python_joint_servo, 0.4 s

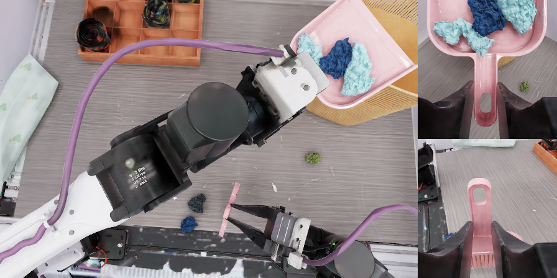R joints 51 30 19 7 -23 -2, 117 -51 218, 26 96 -5, 97 -26 1, 22. L joints -54 96 99 -18 -2 1, 309 -109 360, 59 -76 -26, -79 -61 -1, 25. Camera 161 -1 751, 18 1 -98, 7 -100 0
right.servo_j([0.887, 0.515, 0.330, 0.131, -0.405, -0.030])
right.gripper.move(0.022)
left.servo_j([-0.950, 1.671, 1.721, -0.308, -0.038, 0.017])
left.gripper.move(0.025)

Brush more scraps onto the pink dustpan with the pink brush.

right.gripper.move(0.000)
left.servo_j([-0.953, 1.875, 1.918, -0.087, -0.141, 0.009])
left.gripper.move(0.000)
